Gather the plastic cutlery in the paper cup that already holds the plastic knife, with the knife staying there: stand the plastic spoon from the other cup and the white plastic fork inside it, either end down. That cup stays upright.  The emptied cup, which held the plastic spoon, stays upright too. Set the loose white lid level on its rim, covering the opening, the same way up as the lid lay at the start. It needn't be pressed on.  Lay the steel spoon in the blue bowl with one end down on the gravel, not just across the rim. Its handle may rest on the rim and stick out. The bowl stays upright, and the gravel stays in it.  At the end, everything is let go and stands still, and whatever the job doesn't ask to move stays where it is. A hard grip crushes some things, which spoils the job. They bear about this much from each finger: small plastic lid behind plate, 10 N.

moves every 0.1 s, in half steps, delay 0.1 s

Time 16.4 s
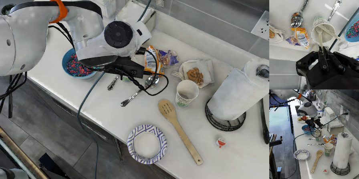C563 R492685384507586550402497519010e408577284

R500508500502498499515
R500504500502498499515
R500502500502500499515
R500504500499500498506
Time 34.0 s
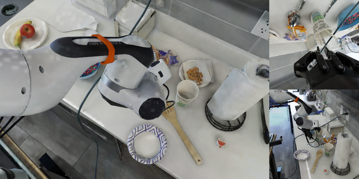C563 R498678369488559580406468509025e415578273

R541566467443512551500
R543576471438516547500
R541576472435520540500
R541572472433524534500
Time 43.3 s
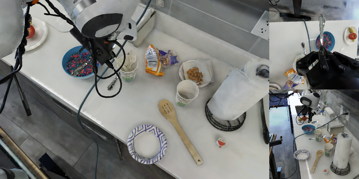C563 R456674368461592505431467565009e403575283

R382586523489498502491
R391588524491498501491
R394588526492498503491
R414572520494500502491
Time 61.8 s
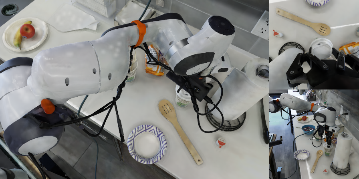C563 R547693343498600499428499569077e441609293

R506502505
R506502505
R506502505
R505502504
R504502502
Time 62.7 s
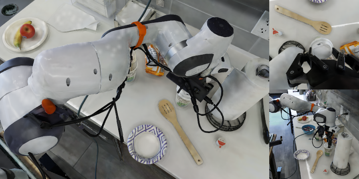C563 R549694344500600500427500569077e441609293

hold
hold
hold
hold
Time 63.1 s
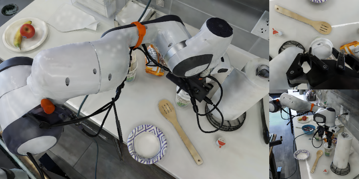C563 R548694344500600500427500569077e441609293

hold
R497500499498500501512
R499500498498500501512
R499500498498500501510
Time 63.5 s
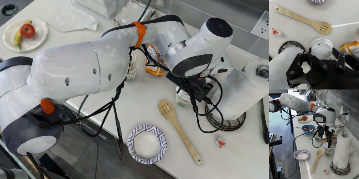C563 R548694344500600500427500569083e441609293

R502496499
R504492499
R506492498
R504492499
R504494499
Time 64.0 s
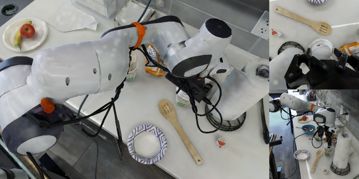C563 R548695343499600500427500569089e441608293

R503494501
hold
hold
hold
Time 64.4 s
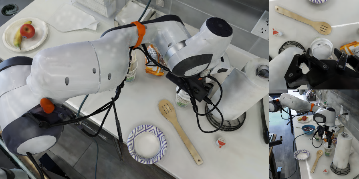C563 R548694343500600500427500569089e441608293

R500482500
R500460500
R485428493
R470404484
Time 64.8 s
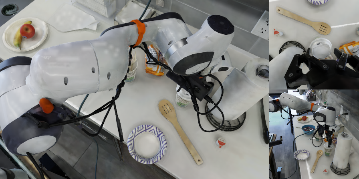C563 R548691343499600500427500569089e440608292

R446398471
R424404460
R417430457
R417452457
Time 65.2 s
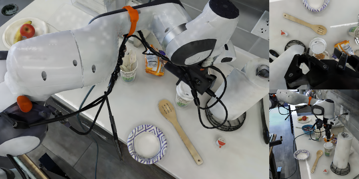C563 R544676342500600501427500569089e435600290

R437478465
R457496476
R474508484
R486512490
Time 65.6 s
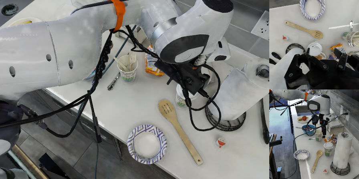C563 R536670338498600500428498569089e429591287

R493512493
R495508493
R498506497
R496502498
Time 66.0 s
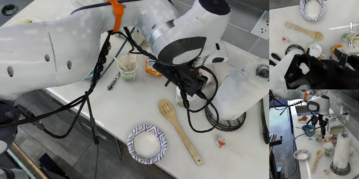C563 R535671337498600500427499569089e428590287

hold
hold
hold
hold
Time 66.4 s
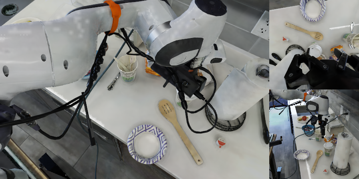C563 R534671337499600500427500568089e427589286

hold
R504502502
R504502502
R504502502
R504502502
R504502502
R504502502
R504502502
R504502502
R504502502
R504502502
R504500502
R504500502
R504500502
R504498502
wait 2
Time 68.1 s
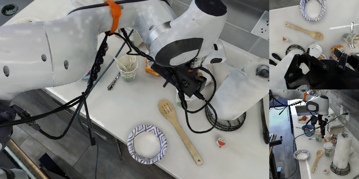C563 R535672337500600500427500569089e427589286

hold
hold
hold
hold
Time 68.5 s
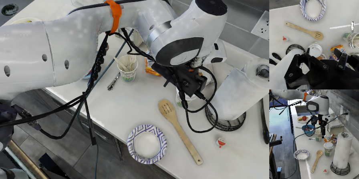C563 R535671337500600500427500569089e427590286

hold
hold
hold
hold
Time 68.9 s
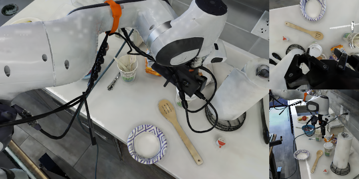C563 R535671337500600500427500569089e427590286

hold
hold
hold
hold
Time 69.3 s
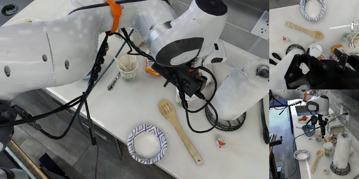C563 R535671337500600500427500569089e427590286

hold
hold
hold
hold
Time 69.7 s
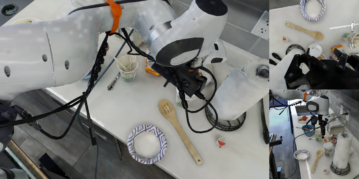C563 R535671337500600500427500569089e427590286

done
